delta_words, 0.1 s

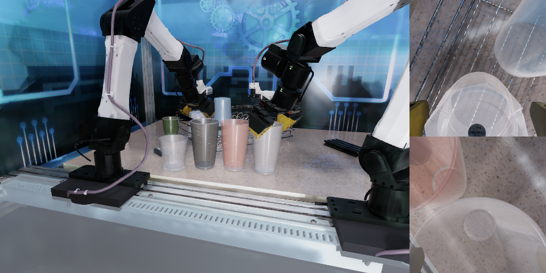R 177 176 685, -25 92 30, 77 0 63, 92. L -23 190 993, 29 86 41, 82 1 -58, 85. Camera 294, 0 27 96, 100 0 0

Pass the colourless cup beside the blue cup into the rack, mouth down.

R left 7 up 6 away 8 tipaway 2 tipleft 1 open 1 L right 1 down 1 tipaway 0 open 1
